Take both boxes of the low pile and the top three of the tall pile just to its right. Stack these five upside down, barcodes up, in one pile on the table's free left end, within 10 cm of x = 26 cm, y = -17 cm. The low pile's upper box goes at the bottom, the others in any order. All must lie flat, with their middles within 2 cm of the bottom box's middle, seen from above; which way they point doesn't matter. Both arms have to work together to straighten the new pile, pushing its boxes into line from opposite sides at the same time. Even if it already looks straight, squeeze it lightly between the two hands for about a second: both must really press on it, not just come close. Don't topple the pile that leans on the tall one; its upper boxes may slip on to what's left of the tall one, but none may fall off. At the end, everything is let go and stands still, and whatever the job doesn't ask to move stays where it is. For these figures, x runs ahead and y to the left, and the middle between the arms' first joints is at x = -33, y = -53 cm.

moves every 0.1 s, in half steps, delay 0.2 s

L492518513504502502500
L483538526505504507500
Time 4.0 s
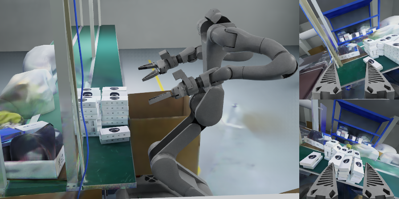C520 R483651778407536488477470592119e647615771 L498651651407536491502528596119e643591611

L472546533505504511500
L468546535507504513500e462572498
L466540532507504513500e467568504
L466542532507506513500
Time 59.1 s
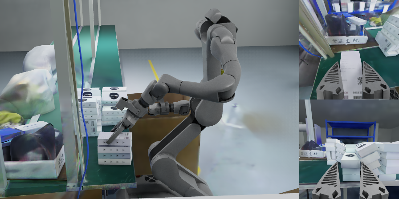C520 R466703754400502491491500600088e612646766 L449694635434575501502500600092e579607599

R489506505 L500506500
R490508503e489506509 L502506502
R490508503e491506511 L500504500
R493508505 L502504500
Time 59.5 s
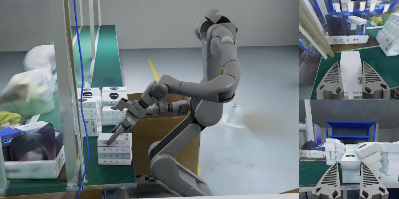C520 R464703754400502491491499600088e611647766 L449695635434575501501500600092e579607599

R497508506 L502504500
R499508506
R499506506
R501506506
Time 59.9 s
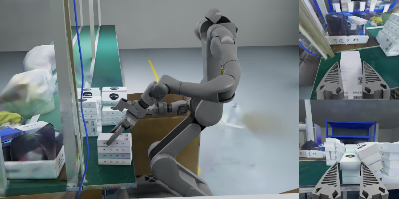C520 R463703754400502491491499600088e610648767 L449695635434575501501500600092e579607599

R501508506
R501508506
R501506506
R499506506
R500504504
R502504502
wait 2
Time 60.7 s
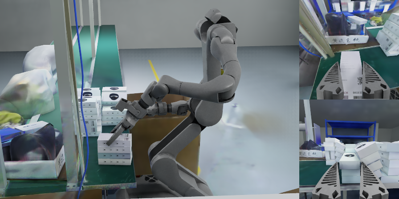C520 R463703754400503491491499600088e610648768 L449695635434575501501500600092e579608599

R500502502500500500460 L500500500500500502529
R500502502500500500460 L500500500500500502529
R500500500500500500460 L502500500500500500527
R500500500500500500460 L500496502500502500505
R500500500500500500460
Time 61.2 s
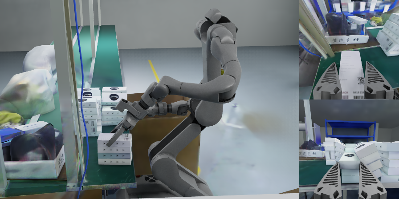C520 R463704755400503491491499600077e610648768 L449696635433575500501500600116e579608599

hold
hold
hold
hold
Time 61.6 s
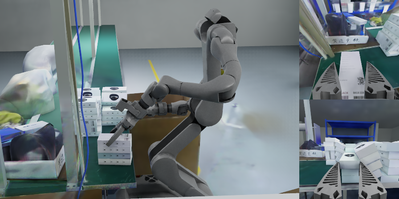C520 R463704755400503491491499600077e611647769 L449695635433574501502500600119e580606598

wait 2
R511490493498492500490 L502472502506498503500
R522482486498484500490 L502442504514496504500
R522484486500486500490 L502454502512496503500
R523478476487486494490 L506472517519494506500
R524468462475484491490 L510474535531490509500
R526462451469482489490 L517480544537490510500
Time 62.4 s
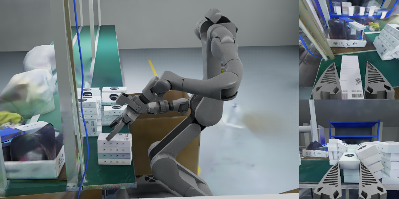C520 R466701753401503483483502599077e614646772 L449685636431572505500492600119e583604597

R523464452467482486490 L519488550539490510500
R519466456467484486490 L519490550539488510500e558546519
R517470458467486486490 L519488550541488511500e558552522
R512474461465488488490 L520490555541488511500
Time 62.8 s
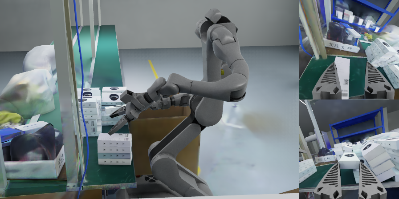C520 R470694744405507470473529592077e622642776 L450678645423561518494465594119e594608599

R510476463463490488490 L520494557541488511500
R508478465465490488490 L521496563541488511500
R508476465465490488490 L523498563539488512500
R506476466465490488490 L523502563539488512500
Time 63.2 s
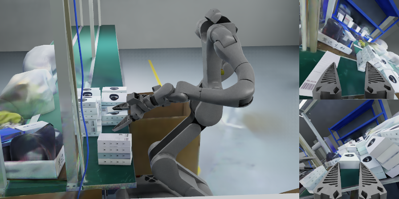C520 R471690738408507462472553580077e625641779 L453675657417548528492440580119e604618605

R506478468465490488490 L523502561539488512500
R505478470465490488490 L521500561539486512500
R506476468463490488490 L521498561539486512500
R504474468463490488490 L520496559539486512500
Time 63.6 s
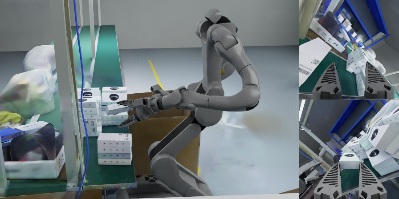C520 R472687732411505455474574561077e625641780 L458675670411532533493421560119e613628615

R502472468465490490490 L520502553539486512500
R501472470465490490490e489508489 L520504553539486512500
R501474470465490488490e487508487 L520504553539486510500
R502472468463490488490 L520502553537486510500
